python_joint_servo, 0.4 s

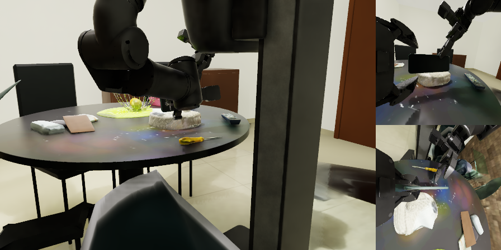R joints -17 -44 29 -122 7 54 82, 336 -140 155, -12 54 -83, 97 -11 -21, 11. L joints 8 33 -66 -112 -72 39 10, 311 -39 133, 84 -51 -19, -20 3 -98, 92. Camera -563 632 296, 74 -63 -23, -65 -76 0
right.servo_j([-0.290, -0.776, 0.504, -2.122, 0.124, 0.949, 1.424])
right.gripper.move(0.011)
left.servo_j([0.147, 0.571, -1.159, -1.950, -1.261, 0.673, 0.177])
left.gripper.move(0.092)

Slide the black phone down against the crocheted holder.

right.servo_j([-0.270, -0.834, 0.501, -1.953, 0.090, 0.651, 1.470])
right.gripper.move(0.000)
left.servo_j([0.228, 0.680, -1.154, -2.050, -1.263, 0.693, 0.221])
